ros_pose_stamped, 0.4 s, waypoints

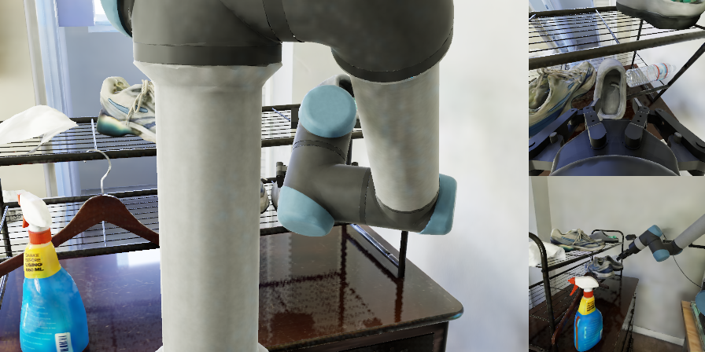R 563 -138 236, 73 -18 -66, -23 -97 0, 64. Camera -365 162 588, 92 -21 -32, -22 -98 0
pose: {position: {x: 0.5630, y: -0.1380, z: 0.2356}, orientation: {x: 0.905, y: -0.107, z: 0.409, w: 0.048}}
gripper: {position: 0.0644}

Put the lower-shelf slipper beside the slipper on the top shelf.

pose: {position: {x: 0.6133, y: -0.1683, z: 0.1972}, orientation: {x: 0.904, y: -0.105, z: 0.412, w: 0.047}}
gripper: {position: 0.0399}
